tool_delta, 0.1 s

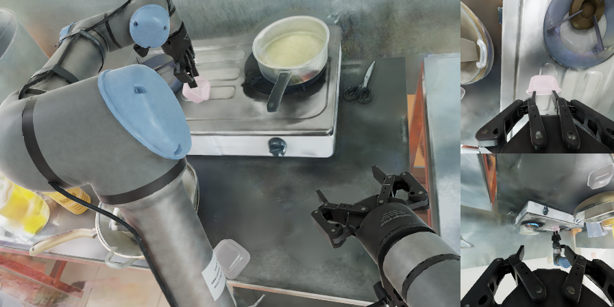R 39 532 294, -28 43 85, -95 0 -31, 87. L -289 661 747, 0 100 0, 5 0 100, 37. Camera 843, -22 79 57, 96 27 0

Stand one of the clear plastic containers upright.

R500500500500500500501 L510500500500500500499
